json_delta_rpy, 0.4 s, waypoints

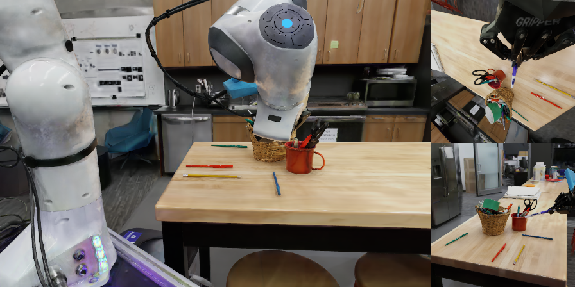R 388 -241 146, 71 32 -63, -66 62 -42, 11. Camera -200 -502 306, 76 59 -26, 61 -79 -2

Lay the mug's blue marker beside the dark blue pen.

{"arm": {"position": {"x": 8.3, "y": -31.4, "z": -99.1}, "rotation": {"roll": 17.0, "pitch": 1.5, "yaw": -5.5}, "grip": 0.00}}
